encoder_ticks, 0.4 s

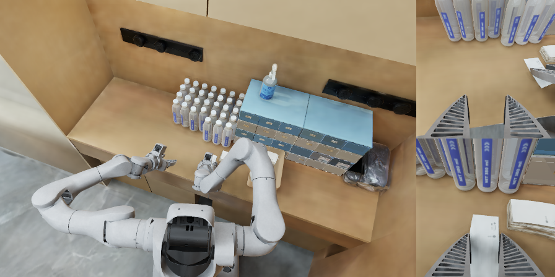R joints 47 1 -148 -114 159 58 -51, 528 -46 18, 66 -11 -74, -17 -99 0, 52. L joints 15 85 52 -139 -103 37 38, 484 177 113, 56 -25 -79, -41 -91 0, 66. Camera -166 -39 1351, 54 1 -84, 6 -100 3
2585,2060,366,746,3861,2705,1466,52,2220,3014,2638,464,872,2467,2477,66

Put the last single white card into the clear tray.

2617,2045,354,708,3849,2695,1483,48,2220,3014,2638,464,872,2467,2477,67
